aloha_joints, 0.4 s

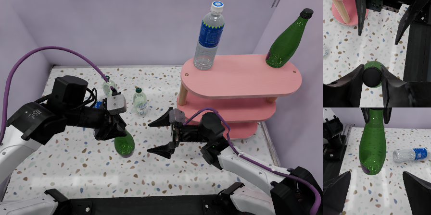R joints 31 68 26 45 -57 -1, 197 -20 230, 5 100 2, 100 -5 6, 86. L joints -34 69 74 -49 38 27, 198 62 289, 13 -83 -54, -98 -18 4, 28. Camera -84 -36 838, 55 -3 -84, -4 -100 2
[-0.591, 1.196, 1.300, -0.859, 0.662, 0.476, 0.32, 0.535, 1.189, 0.462, 0.779, -0.986, -0.024, 1.00]

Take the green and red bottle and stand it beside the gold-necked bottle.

[-0.594, 1.184, 1.304, -0.827, 0.660, 0.474, 0.00, 0.540, 1.355, 0.462, 0.869, -1.037, -0.008, 1.00]
